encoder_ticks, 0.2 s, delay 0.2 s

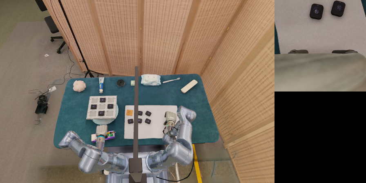R joints 65 -91 -13 -118 -3 101 -12, 340 -240 82, 13 46 -88, 97 -26 0, 52, tips -21 89 125, -35 131 145, -32 80 87, -47 77 77, -62 78 66. L joints -31 -95 12 -125 40 107 52, 248 233 78, 2 -24 -97, 100 7 1, 12, tips -2 96 110, 17 114 139, 24 77 98, 36 78 78, 52 78 69. Camera -129 -8 1287, 53 -1 -85, -3 -100 -1
2785,1009,1900,708,2019,3199,1909,52,-21,89,125,-35,131,145,-32,80,87,-47,77,77,-62,78,66,1698,966,2183,626,2504,3263,2636,12,-2,96,110,17,114,139,24,77,98,36,78,78,52,78,69

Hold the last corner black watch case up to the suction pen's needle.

2765,1028,1892,702,1993,3186,1900,61,-21,90,125,-35,130,145,-32,80,87,-47,77,77,-62,78,66,1710,953,2188,669,2508,3242,2616,0,-2,96,111,17,114,139,24,77,98,36,78,78,52,78,69
